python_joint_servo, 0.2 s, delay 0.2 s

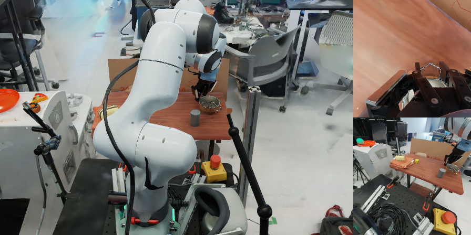R joints -13 41 -1 -97 18 143 110, 687 -144 36, 16 16 -97, 67 -74 -1, 36. Camera -554 -116 845, 80 6 -60, 7 -100 0
arm.servo_j([-0.228, 0.712, -0.025, -1.693, 0.319, 2.493, 1.913])
arm.gripper.move(0.036)

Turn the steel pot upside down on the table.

arm.servo_j([-0.292, 0.690, 0.042, -1.714, 0.241, 2.426, 1.587])
arm.gripper.move(0.000)
